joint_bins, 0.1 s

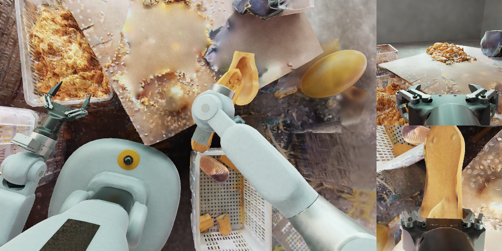R joints 48 44 -101 106 -16 21 -68, 469 -282 452, 16 -25 -95, 18 96 -22, 81. L joints 104 -78 -33 -128 -11 13 4, 423 212 446, 96 -13 -25, -13 -99 1, 102. Camera 344 -112 1162, 7 -12 -99, 26 -96 14

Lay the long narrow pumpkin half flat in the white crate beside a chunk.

130 120 125 135 123 128 128 100 128 128 128 128 128 128 128 255
